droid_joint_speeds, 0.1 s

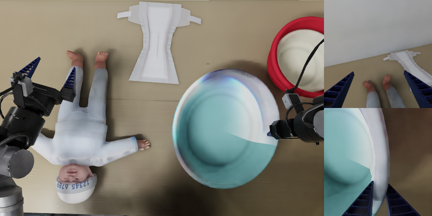R joints -40 -64 35 -78 -83 81 -80, 364 -348 101, 0 21 -98, 5 -98 -21, 24. L joints -8 31 12 -103 58 35 117, 542 313 257, 93 -26 -24, -27 -96 -1, 103. Camera 321 9 970, 14 1 -99, 1 -100 -1

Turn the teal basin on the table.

[-0.32, 0.23, 0.14, 0.39, 0.07, 0.16, -0.53, 1.00, 0.00, 0.00, 0.00, 0.00, 0.00, 0.00, 0.00, 0.00]
